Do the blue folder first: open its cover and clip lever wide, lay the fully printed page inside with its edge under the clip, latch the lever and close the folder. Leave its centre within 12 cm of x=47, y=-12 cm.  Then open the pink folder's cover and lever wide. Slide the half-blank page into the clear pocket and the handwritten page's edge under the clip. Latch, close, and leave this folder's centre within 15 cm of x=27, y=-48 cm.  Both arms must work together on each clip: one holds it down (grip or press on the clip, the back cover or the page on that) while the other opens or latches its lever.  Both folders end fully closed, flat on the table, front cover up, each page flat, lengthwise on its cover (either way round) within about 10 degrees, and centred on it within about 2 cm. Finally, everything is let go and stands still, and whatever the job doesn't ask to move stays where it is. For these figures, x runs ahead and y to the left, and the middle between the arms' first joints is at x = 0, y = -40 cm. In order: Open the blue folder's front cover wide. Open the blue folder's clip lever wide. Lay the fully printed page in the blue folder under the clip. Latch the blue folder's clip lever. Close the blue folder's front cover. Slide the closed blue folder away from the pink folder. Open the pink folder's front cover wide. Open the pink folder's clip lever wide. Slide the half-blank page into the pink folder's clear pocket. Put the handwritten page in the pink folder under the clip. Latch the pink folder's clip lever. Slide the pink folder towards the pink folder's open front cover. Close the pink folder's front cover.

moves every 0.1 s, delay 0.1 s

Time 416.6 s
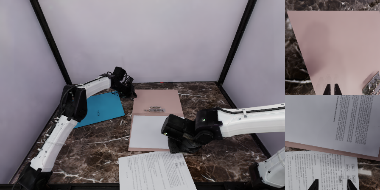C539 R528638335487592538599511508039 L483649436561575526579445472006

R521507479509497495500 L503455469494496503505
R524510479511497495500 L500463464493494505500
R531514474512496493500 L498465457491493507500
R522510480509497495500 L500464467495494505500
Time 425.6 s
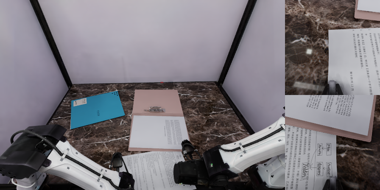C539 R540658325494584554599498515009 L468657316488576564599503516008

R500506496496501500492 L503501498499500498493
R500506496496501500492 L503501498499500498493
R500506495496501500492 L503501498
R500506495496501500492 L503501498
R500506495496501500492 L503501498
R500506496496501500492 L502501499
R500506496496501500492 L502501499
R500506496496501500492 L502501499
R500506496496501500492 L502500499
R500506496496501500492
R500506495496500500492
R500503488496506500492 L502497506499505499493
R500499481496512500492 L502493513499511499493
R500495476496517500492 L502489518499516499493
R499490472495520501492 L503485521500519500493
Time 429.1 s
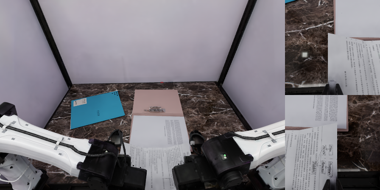C539 R538628314503586552600499495009 L471627319502578563600500497008

L497499502
hold
hold
L501502500
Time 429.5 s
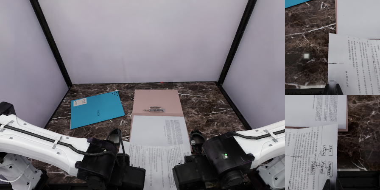C539 R538628314503586551600499495009 L470625319501577564600502497008

L501502500
L501502500
L501502500
L501502500
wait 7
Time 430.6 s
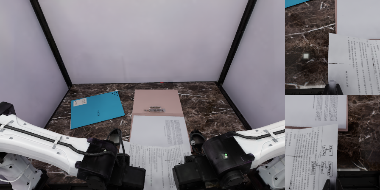C539 R538628314503586551600499495009 L470625319501577564600501497008

hold
hold
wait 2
R502501515 L500501515
R504500530 L502500530501500500493
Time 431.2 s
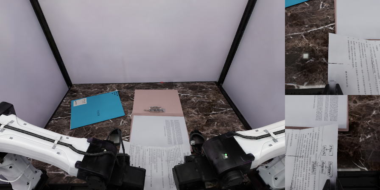C539 R538628314503586551600499495009 L471626319501577564600501497008

R505500536 L503499537
R504497540 L505496541501501497493
R501494540501496502492 L508493540501503496493
R500495538501496501492 L509491536501504495493
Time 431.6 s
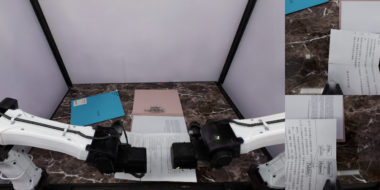C539 R540629325506586550600498492009 L470628331497577564600503501008

R501495540501496501492 L511490538501504495493
R500496540501495501492 L511491540501504495493
R500496537501495502492 L510492536501505495493
R500495539501495502492 L511492538500505495493
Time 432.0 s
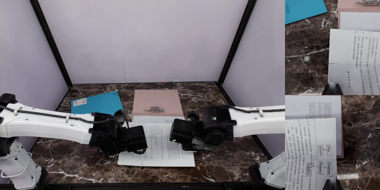C539 R542628338508586550600496491009 L471627344498576565600502501008

R499495540501495502492 L512493538500505495493
R500495538501495502492 L513493535499504494493
R499495540502496501492 L514493538499504494493
R499496542501496500492 L515495540499504495493
